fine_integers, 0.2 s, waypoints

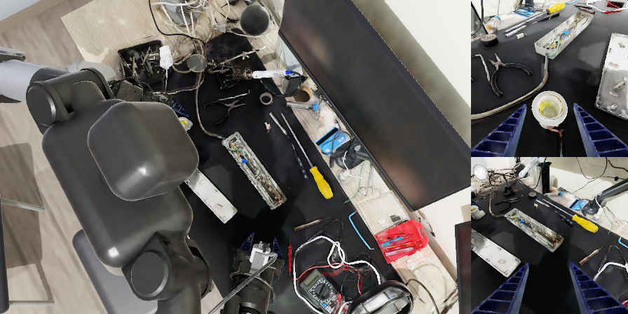R 215 -232 157, 61 61 -50, 71 -71 0, 58. L 196 198 35, 57 -69 -45, -77 -64 0, 68. Camera 92 -287 1471, 13 21 -97, 85 -52 0
21466,-23197,15732,-22459,-9326,-12943,5842,19613,19756,3485,21331,-9950,13056,6836

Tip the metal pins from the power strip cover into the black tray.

21459,-23183,15733,-22449,-9330,-12942,5900,19547,19880,3361,21355,-9947,13056,6928
